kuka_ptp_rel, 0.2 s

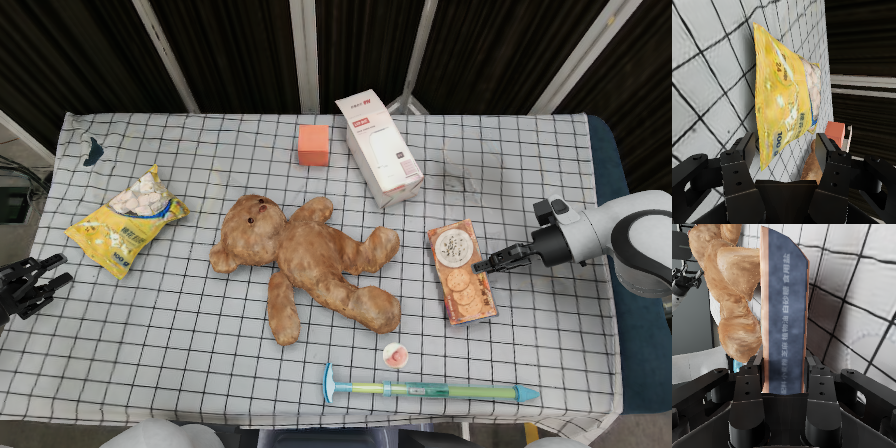R joints 82 -82 -110 -123 -31 105 -60, 406 -284 63, -26 82 -50, 14 -48 -86, 31. L joints 46 23 23 -137 -74 104 24, 323 552 83, 74 -49 -46, 40 -23 89, 54. Camera 163 5 841, 37 2 -93, 8 -100 1

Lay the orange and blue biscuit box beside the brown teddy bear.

R: PTP_REL {A1 0.83, A2 0.07, A3 -0.43, A4 0.92, A5 0.55, A6 -0.89, A7 -1.12}
R: GRIP(0.1)
L: PTP_REL {A1 -0.01, A2 -0.06, A3 0.06, A4 0.06, A5 0.16, A6 -0.02, A7 -0.05}
